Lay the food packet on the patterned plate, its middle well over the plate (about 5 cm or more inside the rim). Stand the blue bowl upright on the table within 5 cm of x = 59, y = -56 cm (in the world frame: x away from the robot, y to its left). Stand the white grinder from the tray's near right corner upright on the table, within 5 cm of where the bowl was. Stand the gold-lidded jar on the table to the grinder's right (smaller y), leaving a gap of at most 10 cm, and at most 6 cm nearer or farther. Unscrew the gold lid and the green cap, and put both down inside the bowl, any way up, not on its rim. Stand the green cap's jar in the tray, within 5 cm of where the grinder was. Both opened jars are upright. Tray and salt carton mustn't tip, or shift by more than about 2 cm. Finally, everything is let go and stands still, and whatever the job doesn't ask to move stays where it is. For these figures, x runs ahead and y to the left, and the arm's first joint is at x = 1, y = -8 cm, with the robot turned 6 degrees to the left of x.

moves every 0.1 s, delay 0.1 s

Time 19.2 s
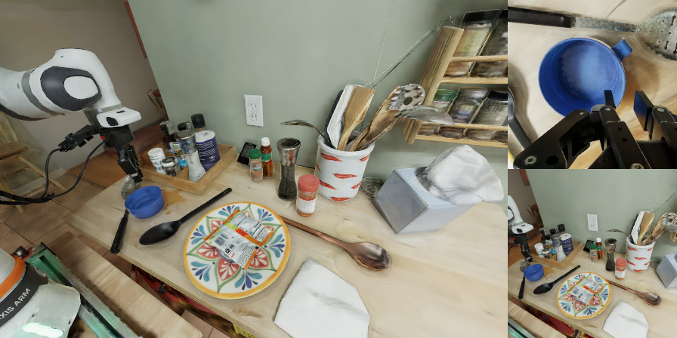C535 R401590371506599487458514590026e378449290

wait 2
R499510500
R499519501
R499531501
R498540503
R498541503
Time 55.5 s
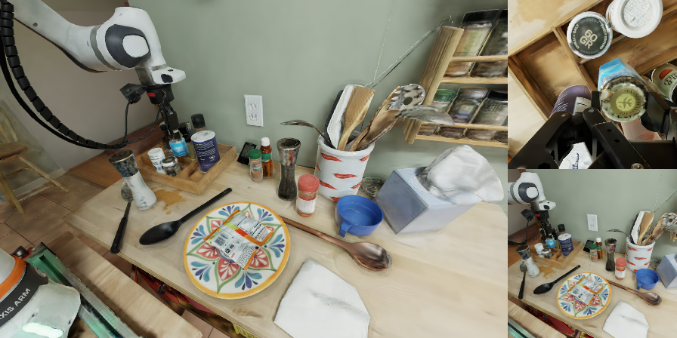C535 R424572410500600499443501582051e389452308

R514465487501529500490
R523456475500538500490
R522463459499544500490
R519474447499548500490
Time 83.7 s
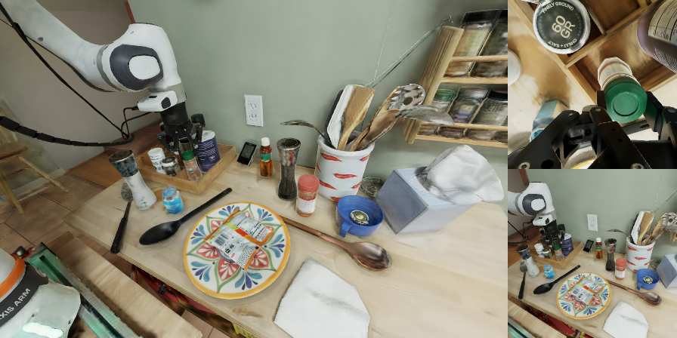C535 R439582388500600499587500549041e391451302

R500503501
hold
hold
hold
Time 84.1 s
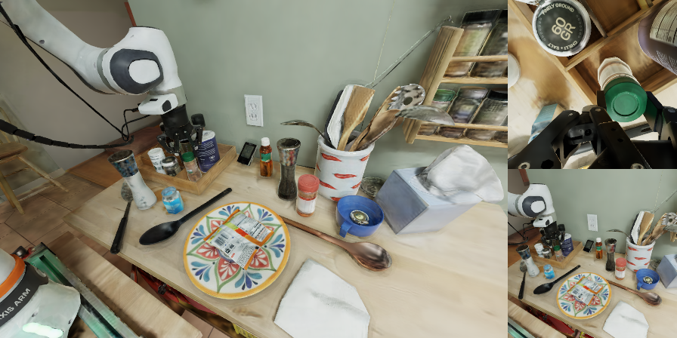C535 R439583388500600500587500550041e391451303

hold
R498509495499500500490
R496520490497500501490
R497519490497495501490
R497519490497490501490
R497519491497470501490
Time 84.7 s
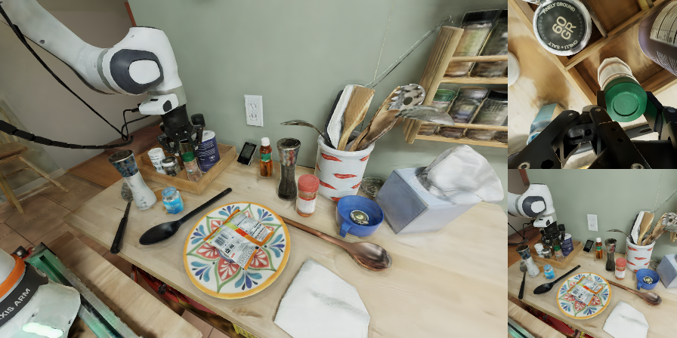C535 R439583388500600500585500552041e391451303

R497519491497451501490
R498519491497438501490
R498519491497432501490
R497519492497429501490
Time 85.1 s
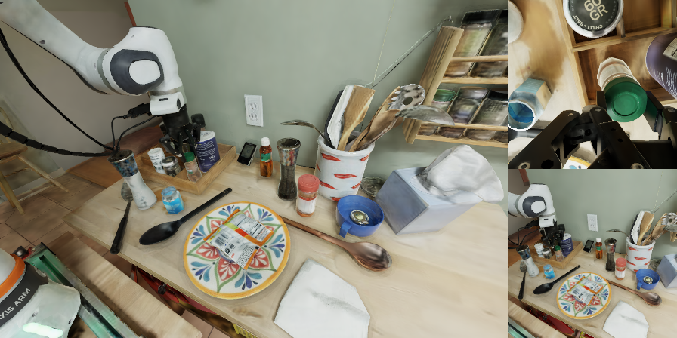C535 R439583388500600500552500585041e391451303

R497519492497428501490
R497519492497427501490
R497519493497427501490
R496519493497427501490
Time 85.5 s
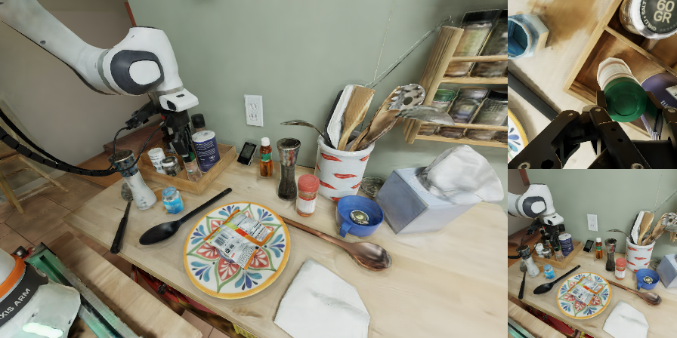C535 R440583389500600501480499598041e391451303

R496519493497427501490
R496519493497427501490
R497519493497427501490
R497516494497448500490
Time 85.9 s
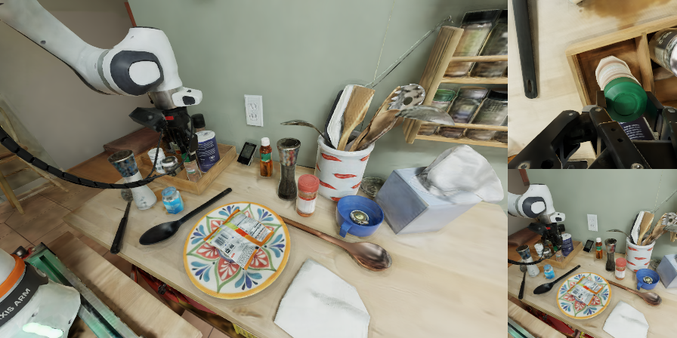C535 R439583389500600501419499558041e391451303

R498513495497470500490
R499506499498486500490
R500499502499494500490
R500491502499497500490
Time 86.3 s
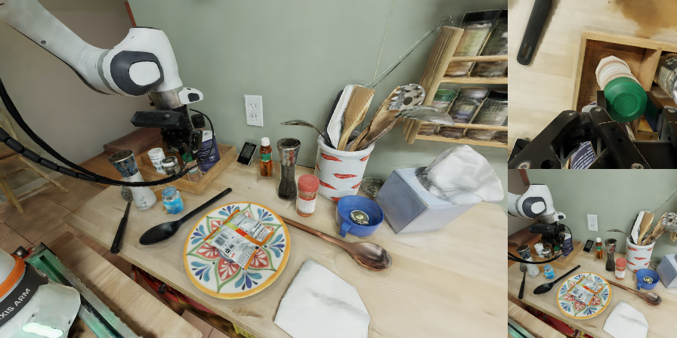C535 R439583389500600501404500528041e391451303

R500482502
R500474501
R500468499
R500472496
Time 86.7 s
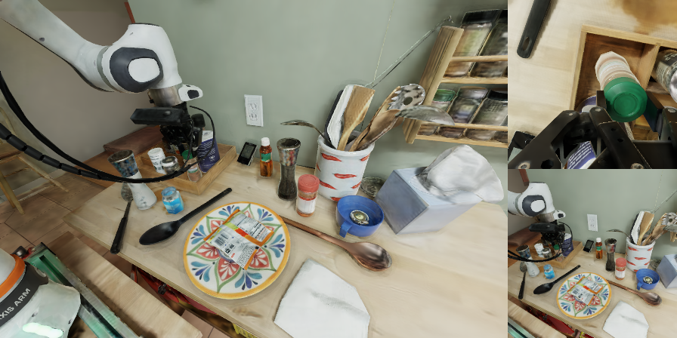C535 R439581391500600502403500526041e391451302

R500480494
R500488493497500499490
R500493493496499499490
R501495493496499499490
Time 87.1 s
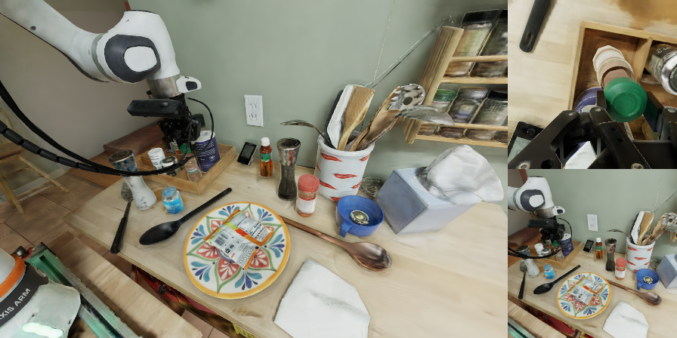C535 R439576391499600503404499526041e390451299

R501495492496500499490
R502494494497500499490
R502495496
R501496499
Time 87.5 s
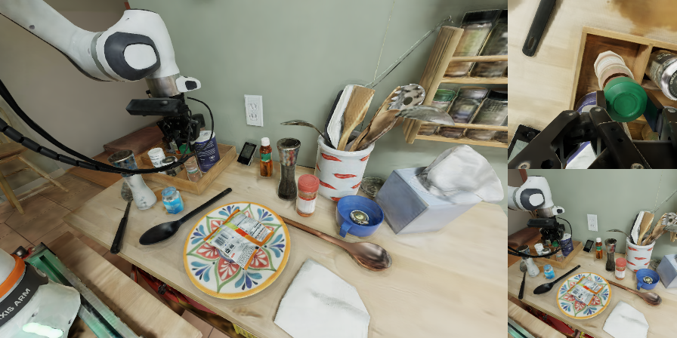C535 R439575390500600500403500525041e390450299

hold
hold
hold
hold
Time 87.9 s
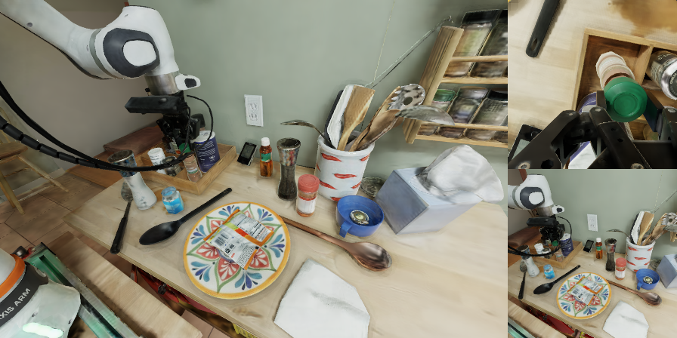C535 R440574389500600500403500526041e390450298

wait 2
R509500494501502500490
R519499488501504499490
R537496476502507499490
R552494466503509498490
R564492458505510497490
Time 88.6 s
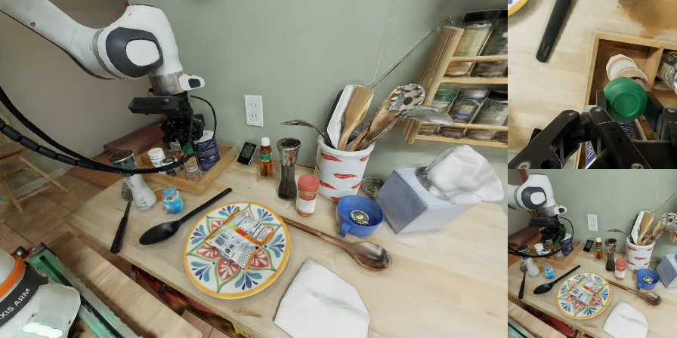C535 R445574386501600499405501530041e391450297

R570492454506510497490
R572493454507510497490
R573496455507511496490
R574499458507511496490
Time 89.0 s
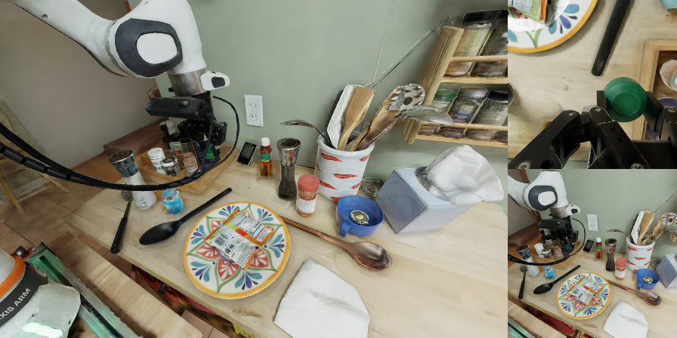C535 R466572372503600502410502543041e392450293

R575501462507512495490
R578505465507512495490
R581509468507513495490
R585511469506512495490
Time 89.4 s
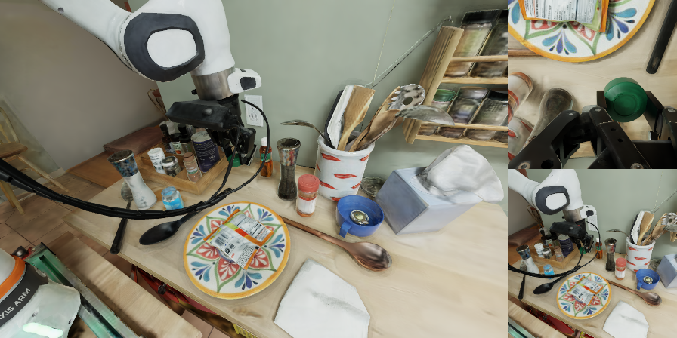C535 R487570358507599507417502556041e395451293

R588512469505512495490
R591511469504512495490
R594511468504512494490
R595510468503512494490
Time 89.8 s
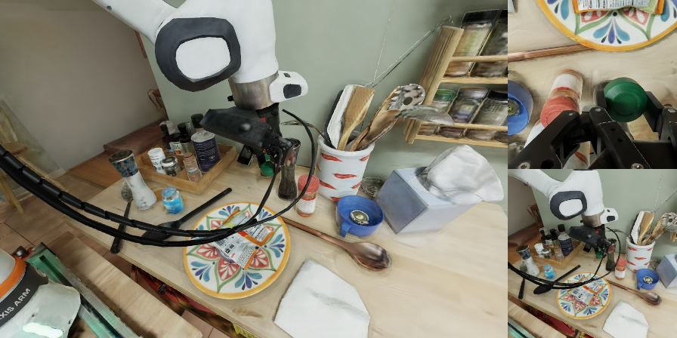C535 R508571348511599512426500567041e403454301

R596510467503512494490
R594511468503512495490
R591513470503511496490
R579523479503509497490
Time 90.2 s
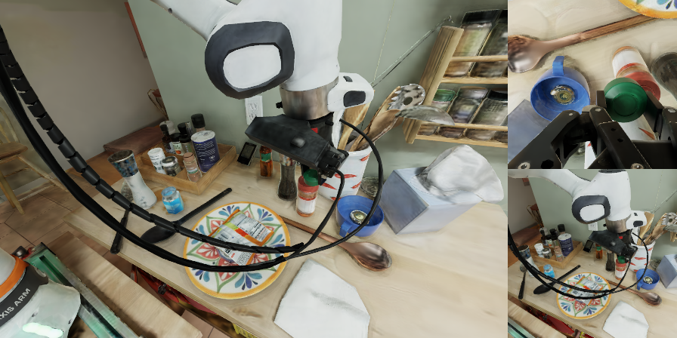C535 R533571337517598514437500577041e414460310

R569533486502507497490
R553544496501503498490
R542551502
R532547505
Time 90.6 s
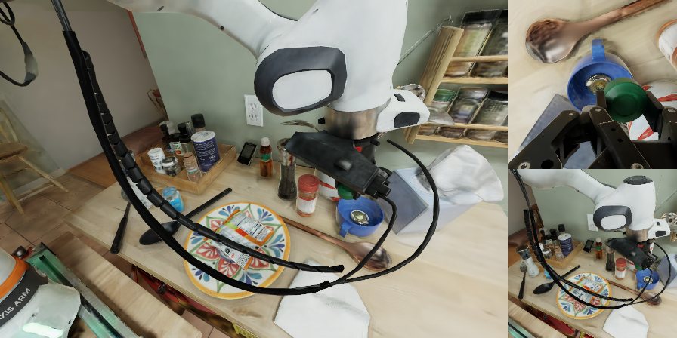C535 R549579333519597514443499582041e426469315

R527539505
R522524502501499496490
R519512500501499495490
R517505498502499495490
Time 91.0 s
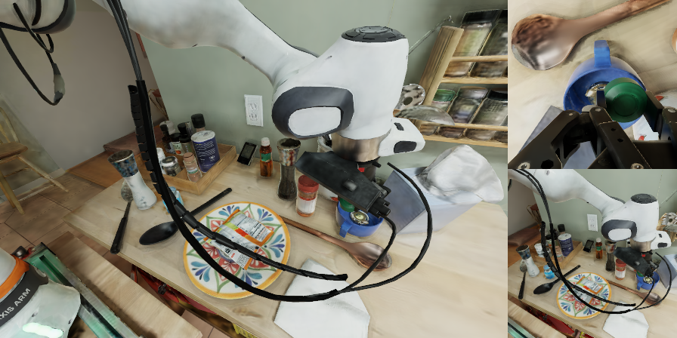C535 R552590335517598513443499582041e433477319

R515501497502499495490
R514501497502499496490
R513502496501499496490
R511503497501499497490
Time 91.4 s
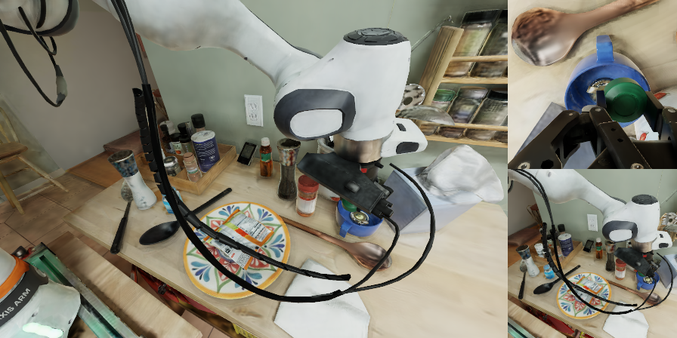C535 R554590335518597514443499582041e434478319

R508504498
R504503500
R502502501
hold
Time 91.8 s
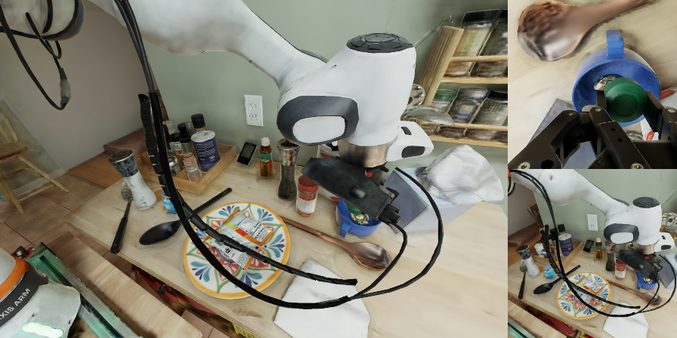C535 R556591334520597515442499582041e435479319

hold
R499498500
R499499499
R498499499
R498499499
R498499499
R498499499
R498499499
R498499499
R498499499
R498499499
R498499499
R498499499
R498499500
R501509501
R503520503
R506532504
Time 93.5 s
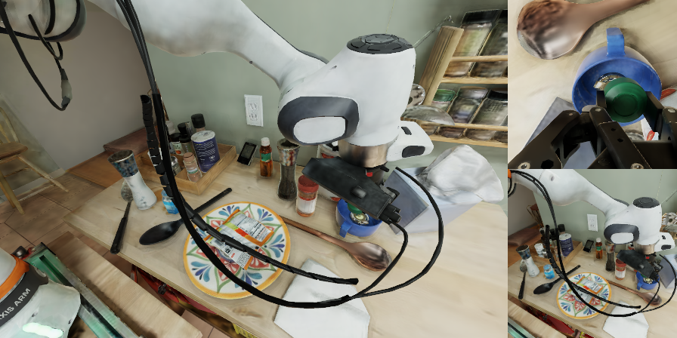C535 R557591334521597515442500582041e436480319

R510542505
R513542505
R516538506
R516526505
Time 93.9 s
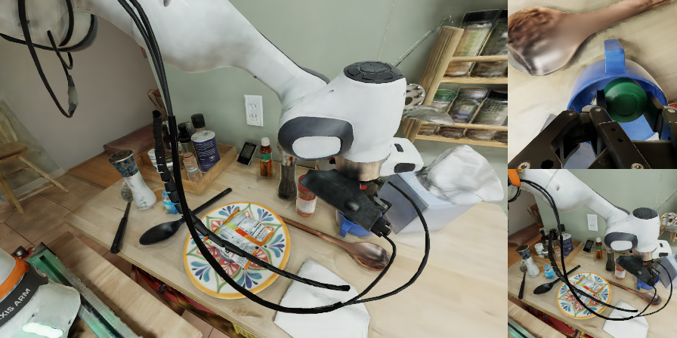C535 R556600335519597515443498582041e438483320

R515516505
R513508505
R511504504
R510504504
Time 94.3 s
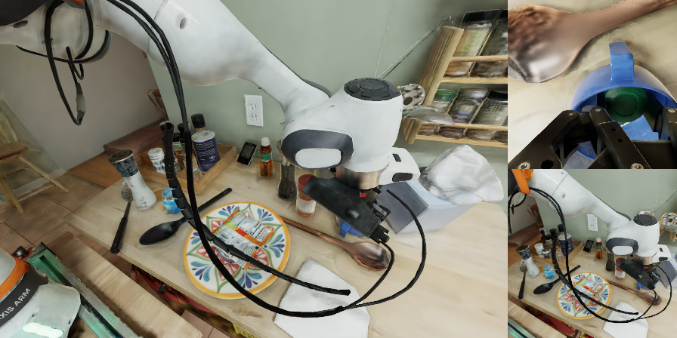C535 R557604335519597514443499582041e441487321

R509504504
R508505503
R506505502
R503504501
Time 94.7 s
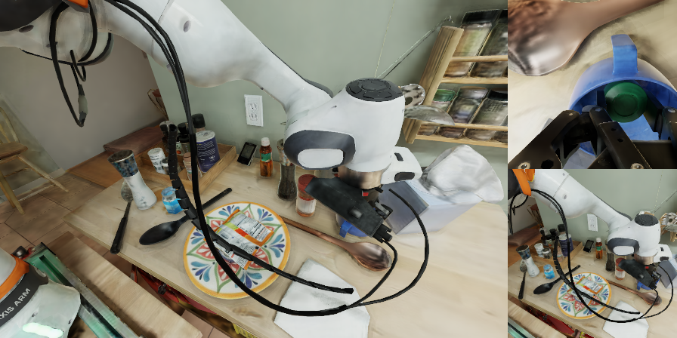C535 R559605336520597515442499582041e441488321

R501502500
R500499500
R499498500
R499498500
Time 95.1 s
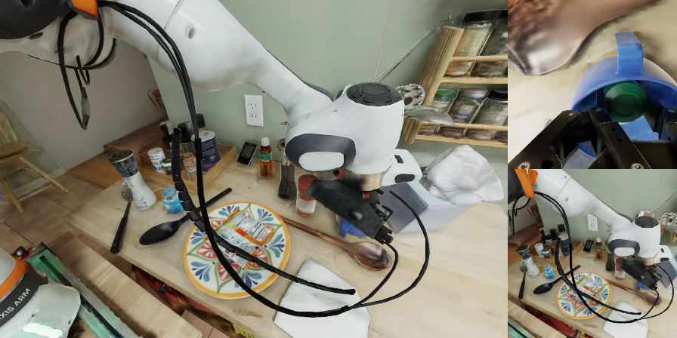C535 R560606336521597515442500582041e442489321

R499498500
R498498500
R498498500
R498499500
R498499500
R498499500
R498499500
R498499500
R498499500
R498499500
R498499500
R498499500
R498499500500501500514
R498499500500501500510
R498499499500501500510
R498499499500501500505
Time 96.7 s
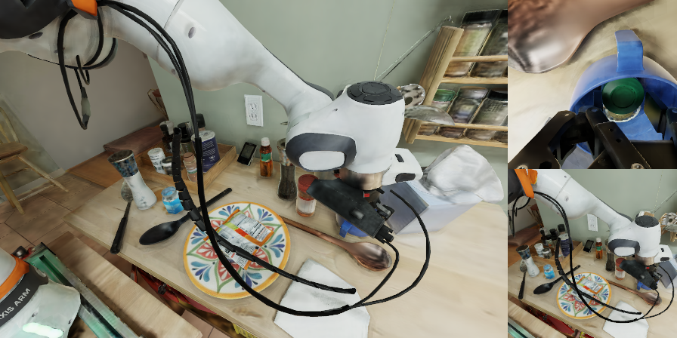C535 R560605336521597515442500582049e442489321

R498500499
R498500499
hold
hold
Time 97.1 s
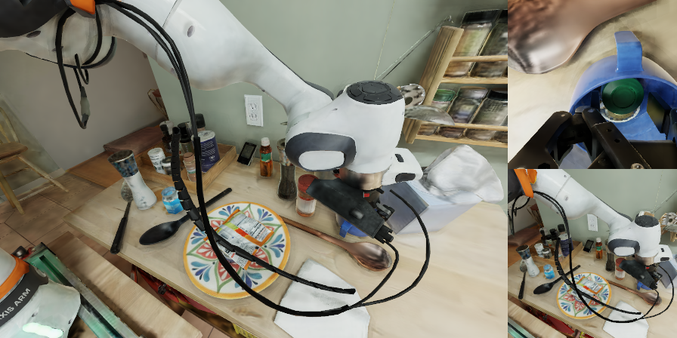C535 R560605336521597515442499582051e442488321

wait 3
R498490499
R495479498
R491463495
R487450491
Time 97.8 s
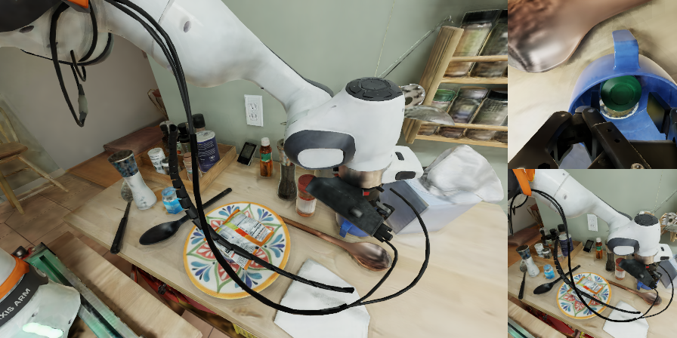C535 R560603336521596516443499582051e441486320

R477443488498499501513
R467441487498499503513
R459448487498498504527
R455455488499498504518
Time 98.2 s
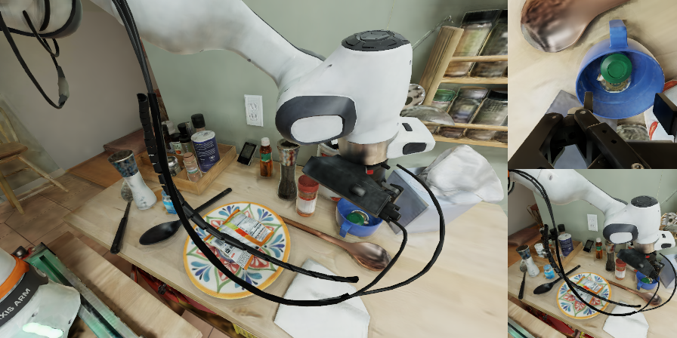C535 R557587334524596516444501583063e434477318

R458467489499499504524
R463475490498499504517
R474486492498499504508
R483493494498499503500
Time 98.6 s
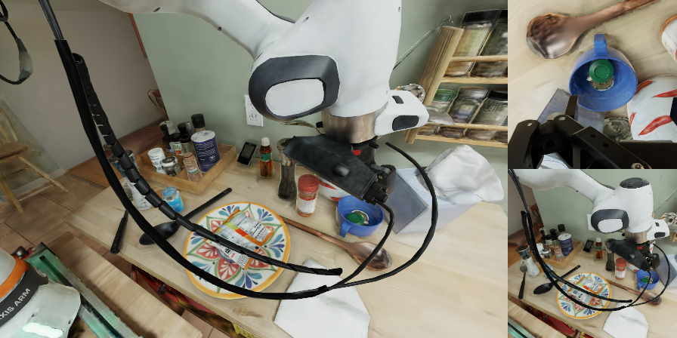C535 R548576332524596517443500582088e425467314

R490498495497499503500
R495500495497499502500
R497500495497499502500
R499499495497499502500
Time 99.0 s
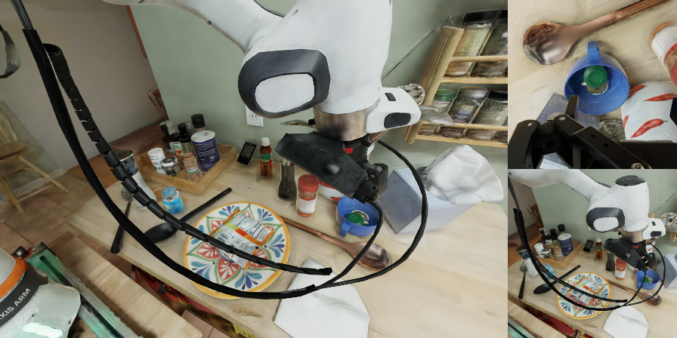C535 R545575332522596517443499582088e422465312

R499498496497499502500
R500498498
R501498500
R502498501
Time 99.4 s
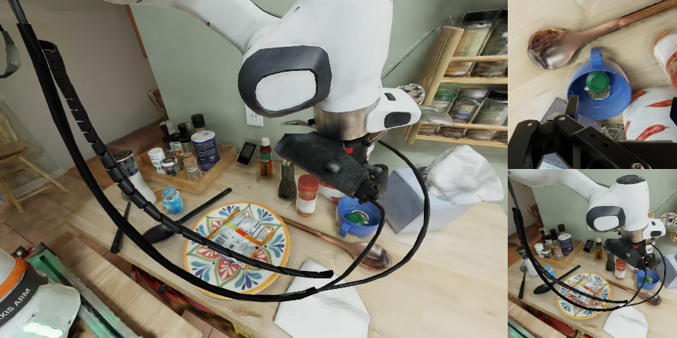C535 R544576330521597514443500582088e422465312

R503498501
R503499501
R503499501
R502501500
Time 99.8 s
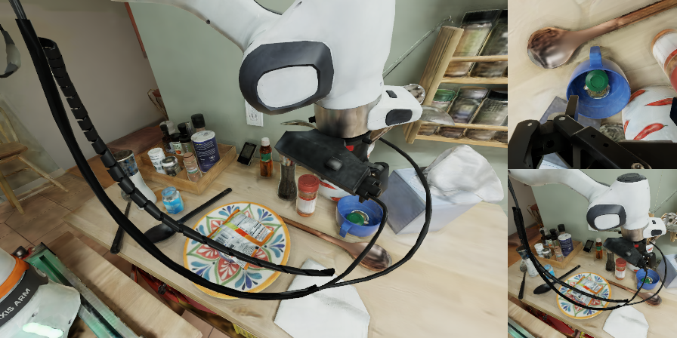C535 R544575331521597514443500582088e422465312

R502502500
R502502499
R501502499
R502502499
R502502499
R502502499
R502502499
R502501499
R502501499
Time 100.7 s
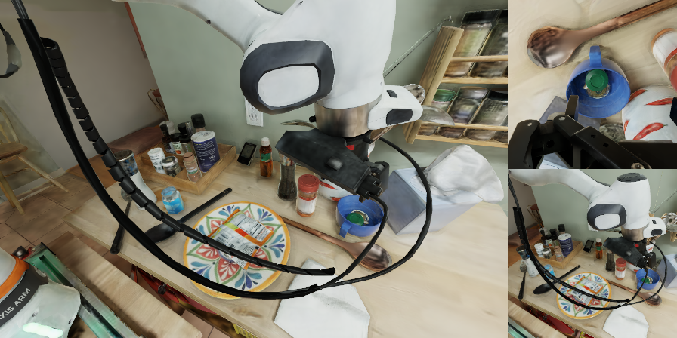C535 R544575331520597514443500582088e422465312

hold
hold
hold
hold
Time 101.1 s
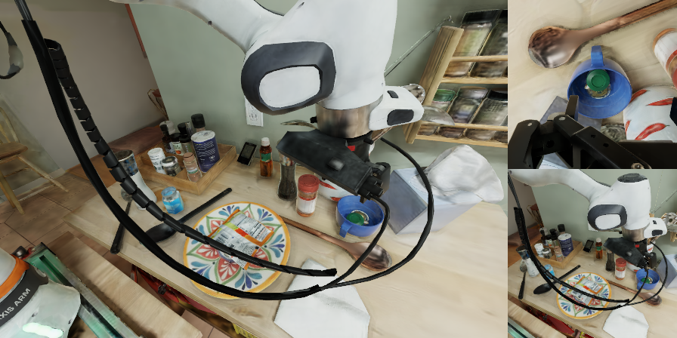C535 R545575330521597514443500582088e422465313

hold
hold
hold
hold
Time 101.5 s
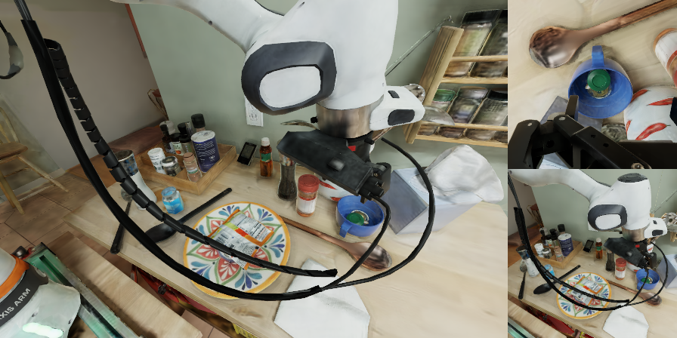C535 R545575330521597514443500582088e422465313

hold
hold
hold
hold
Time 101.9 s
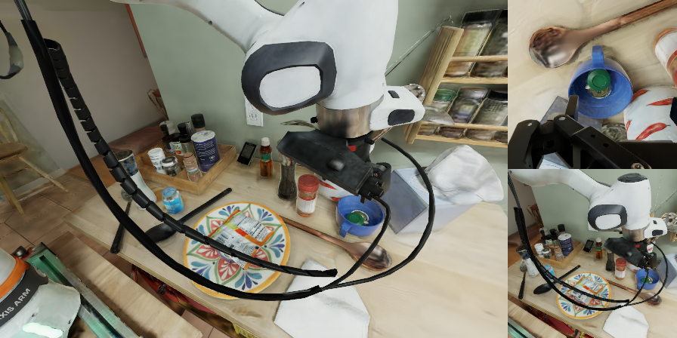C535 R545575330521597514443500582088e422465313

hold
hold
hold
hold
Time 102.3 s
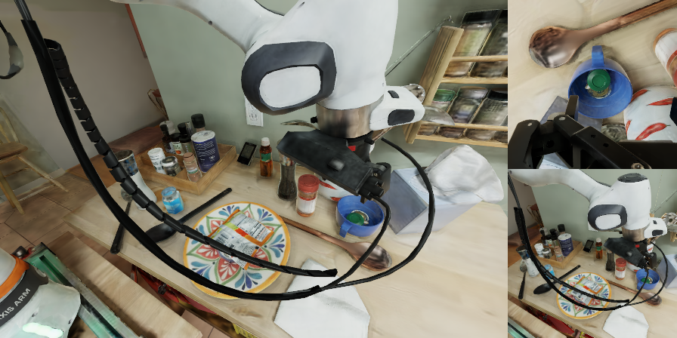C535 R545575330521597514443500582088e422465313

done
